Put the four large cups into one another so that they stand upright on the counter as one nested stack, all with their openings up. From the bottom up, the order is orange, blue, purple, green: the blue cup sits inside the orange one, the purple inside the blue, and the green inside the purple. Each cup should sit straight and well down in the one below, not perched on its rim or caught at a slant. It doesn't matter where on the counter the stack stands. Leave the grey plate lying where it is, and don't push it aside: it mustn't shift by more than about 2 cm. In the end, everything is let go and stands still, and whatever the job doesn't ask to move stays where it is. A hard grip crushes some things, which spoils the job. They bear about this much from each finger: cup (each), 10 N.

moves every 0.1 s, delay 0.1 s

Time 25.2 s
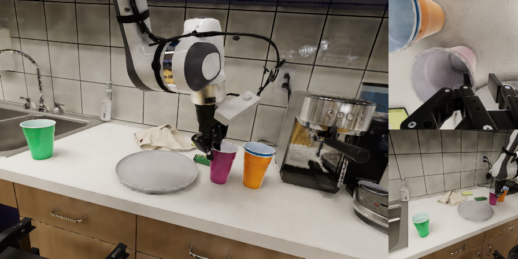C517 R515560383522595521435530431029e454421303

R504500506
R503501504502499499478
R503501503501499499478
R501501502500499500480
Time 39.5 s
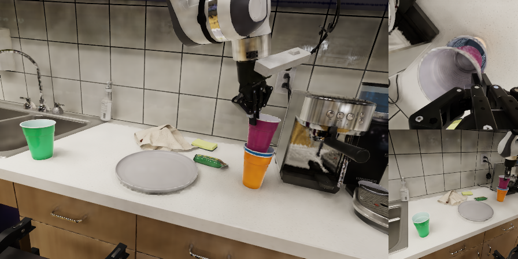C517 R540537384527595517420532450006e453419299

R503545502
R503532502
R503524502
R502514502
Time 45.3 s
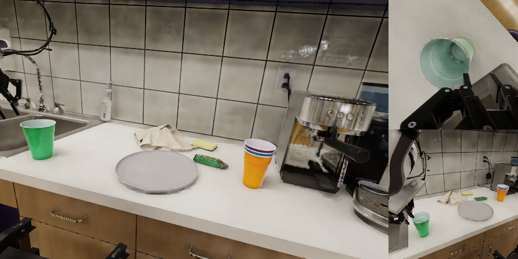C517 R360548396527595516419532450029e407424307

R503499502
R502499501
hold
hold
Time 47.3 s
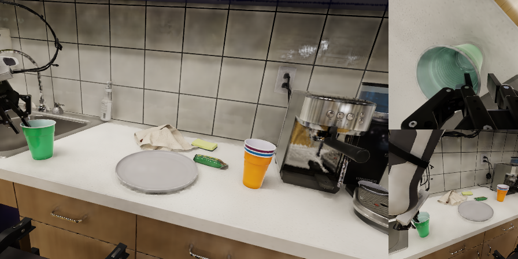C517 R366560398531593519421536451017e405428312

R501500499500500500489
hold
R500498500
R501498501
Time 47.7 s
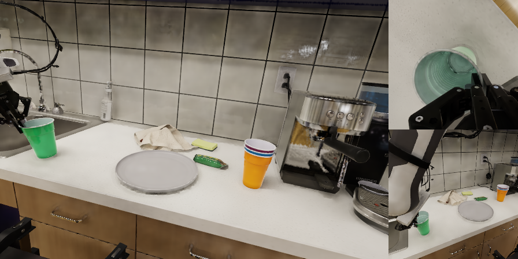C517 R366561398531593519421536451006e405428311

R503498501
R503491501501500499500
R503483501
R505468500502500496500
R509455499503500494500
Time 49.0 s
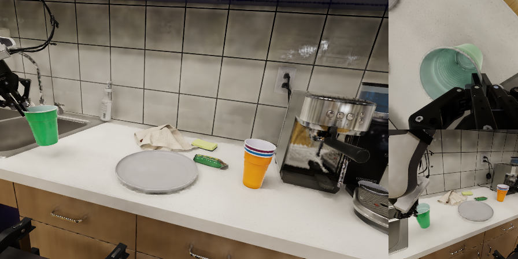C517 R369547399535591523422541453006e408422305

R503496497
R501497498
R501497498
R500499499
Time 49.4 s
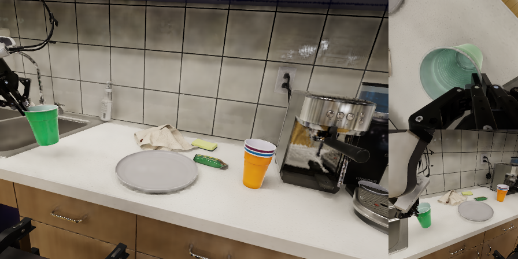C517 R370546398536591522422542453006e408422305

hold
hold
hold
hold
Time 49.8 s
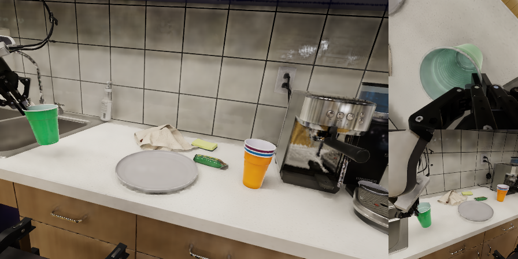C517 R370546398536590522423543452006e408422304

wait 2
R503496500
R506491499
R519480498
R531470496
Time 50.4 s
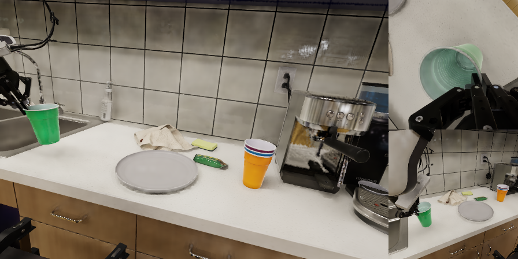C517 R371544399536590522423543452006e410421303

R552461494
R569456491
R583457489
R590460486
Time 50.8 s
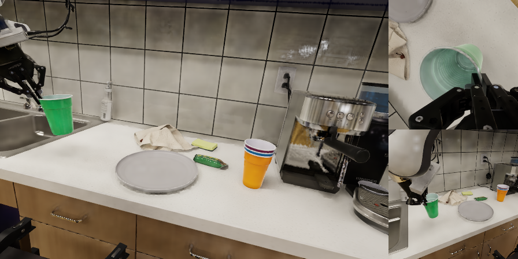C517 R388533399537590522423543452006e417416294

R592466484
R591472485
R591477486502498503500
R591480488502498502500
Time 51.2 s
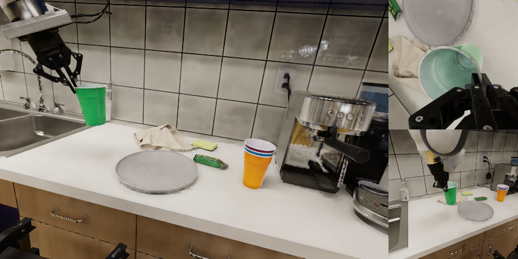C517 R418523395537591520423542453006e428411282

R592482489502498501500
R592483491503498501500
R592485492503498500500
R593486493503498500500
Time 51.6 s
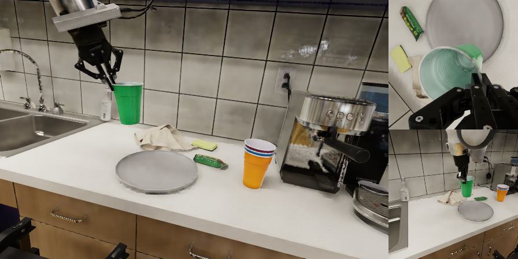C517 R447519392536591519422541453006e435410272

R594489494503498499500
R595490496503498499500
R595493497503498499500
R596495497502498498500
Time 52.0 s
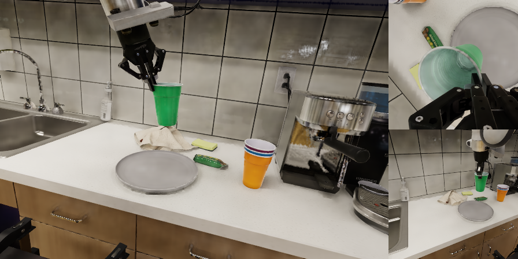C517 R476517388535592520422540453006e439410268

R597497499
R598499502501499499500
R599502505499499502500
R601504507497499503500
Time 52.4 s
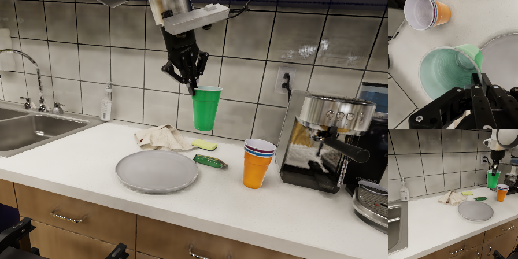C517 R503517383532592521421538452006e442410271

R596505509497499503500
R591506511497499501500
R578506513497499499500
R568507513497500498500
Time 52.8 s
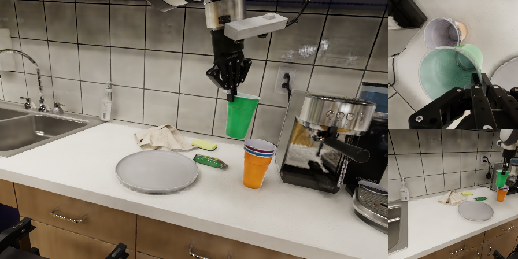C517 R527518381525595519419532451006e444412282

R551506513497500497500
R539504511498500497500
R526502510498500497500
R517499509
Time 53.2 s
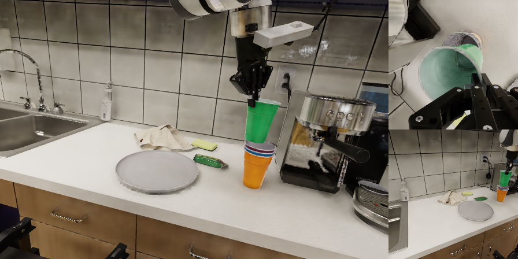C517 R538520382526595518419532450006e446414291

R512498508
R510498508
R510498507
R510498507
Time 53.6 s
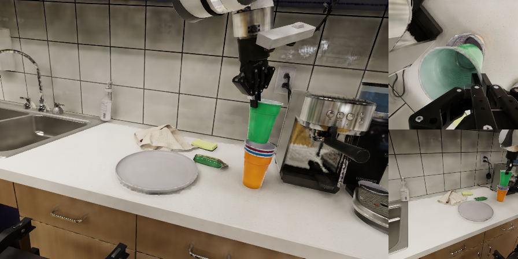C517 R539520383527595518420532450006e446415293

R508499506
R505500505
R503501503
hold
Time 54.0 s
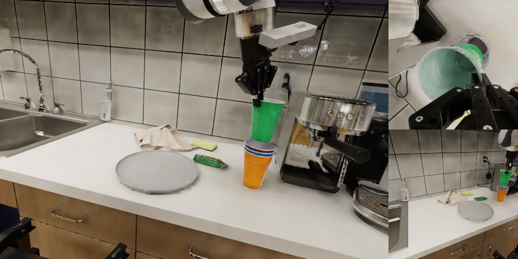C517 R541520384528594517420533450006e446415295

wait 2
R498499499
R498499499
R498499499
R498499499
R498499499
R498499499
R498499499
R498506499
R499512499
R499532499
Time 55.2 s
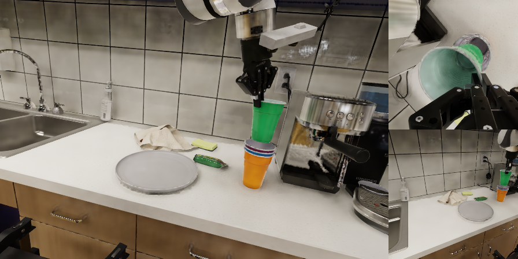C517 R541521385528595517420532450006e447416296

R500550498502500499500
R503561499
R505565499501500497500
R506556499500500497500
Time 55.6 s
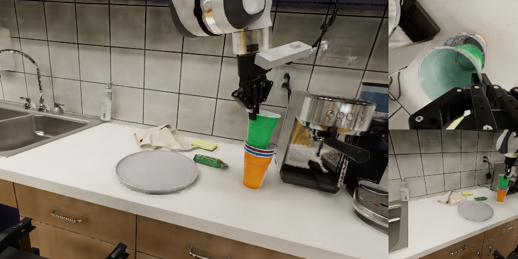C517 R540534384526595518419532450006e448419301

R506546500500500497500
R506533501
R506524501
R506515500
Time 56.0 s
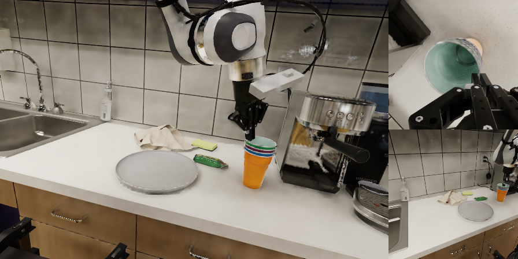C517 R540546384527595517419532450006e450422307

R506508500
R505505500
R505503501
R505503501
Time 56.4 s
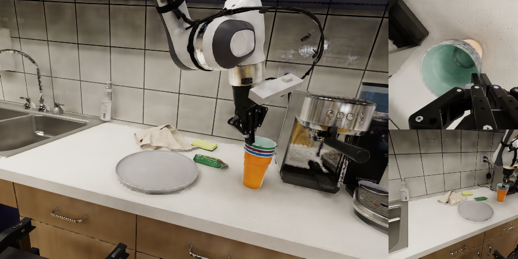C517 R540547384527595517420532450006e451423309

R505503501
R504504500
R502504499
R501503499
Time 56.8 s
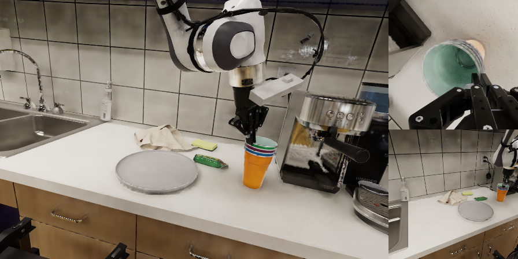C517 R541548384529594518420534450006e451424309

hold
hold
hold
hold
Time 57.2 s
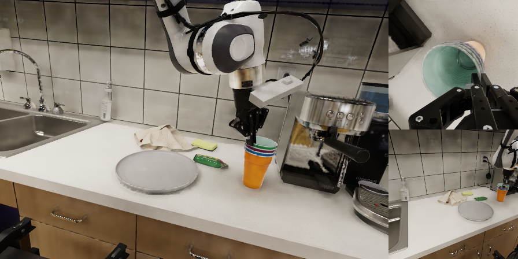C517 R541548384529594518420534450006e451424310

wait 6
R499499500500500500522
R499499500500500500522
R498492499500500500520
R496487497500500500511
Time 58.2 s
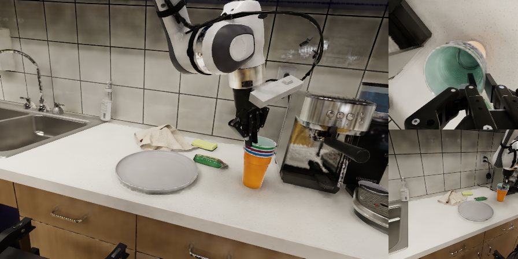C517 R542548384529594518420534450026e451423309

R494470492500500500540
R492455486499500500540
R490451477499500501540
R488452470499502502540
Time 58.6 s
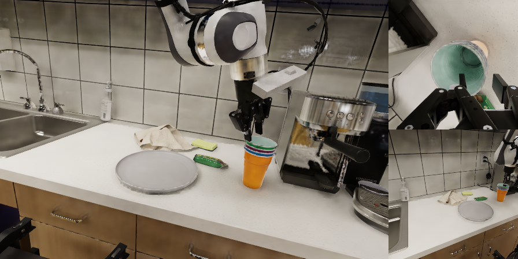C517 R542539383530593519422536449048e449420303

R489465470499502502539
R489477474499503502530
R490489483499503502521
R492496490499503502513
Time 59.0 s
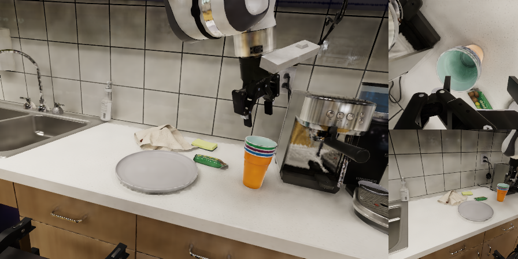C517 R541529376529593520422536449083e447415293

R494499495498503501500
R496500497498503501500
R497500498498503501500
R498499498498503501500
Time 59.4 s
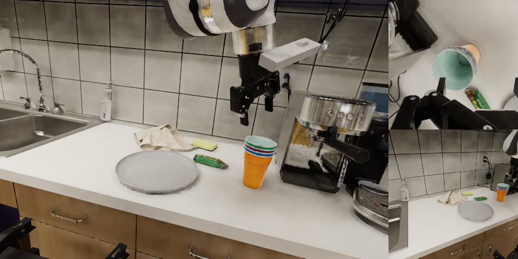C517 R539529375529594520421535449087e447414291

R499498498
R501498499
R502497500
R502498501
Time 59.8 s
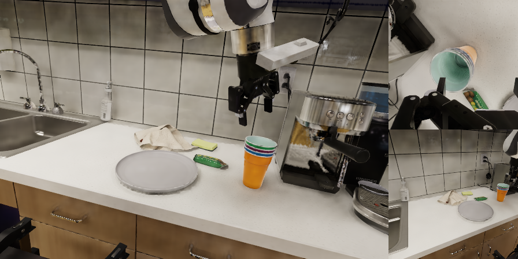C517 R538529374528594518420534451087e447414291

R502498501
R502499502
R501500502
hold
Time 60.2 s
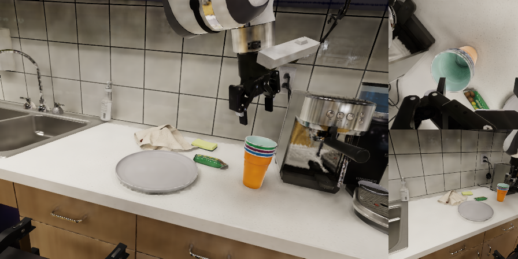C517 R539529374528594518420534451087e447414290

hold
hold
hold
hold
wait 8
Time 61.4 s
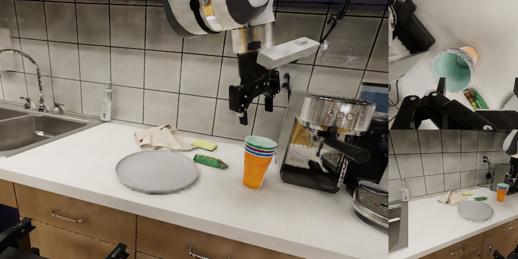C517 R539529374529594518420534451087e447414291

hold
hold
hold
hold
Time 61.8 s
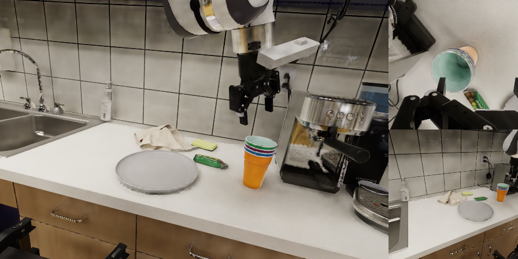C517 R539529374529594518420534451087e447414291

done
